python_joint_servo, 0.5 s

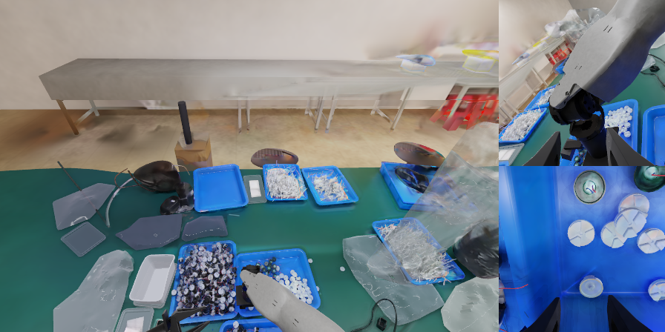R joints -23 -6 52 58 -85 -49 -55, 495 46 43, 2 2 -100, 9 -100 -2, 34. L joints -27 29 -2 -102 4 -41 45, 368 172 308, 44 -90 1, -78 -38 -50, 33. Torso joints -50. Base. Camera 155 60 991, 78 -1 -62, 0 -100 1
right.servo_j([-0.393, -0.100, 0.909, 1.014, -1.475, -0.857, -0.963])
right.gripper.move(0.034)
left.servo_j([-0.477, 0.498, -0.035, -1.787, 0.066, -0.716, 0.784])
left.gripper.move(0.033)
torso.move(-0.050)
base.move(0.000, 0.000, 0.000)

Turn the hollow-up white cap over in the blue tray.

right.servo_j([-0.439, -0.123, 1.003, 0.969, -1.530, -0.808, -0.914])
right.gripper.move(0.035)
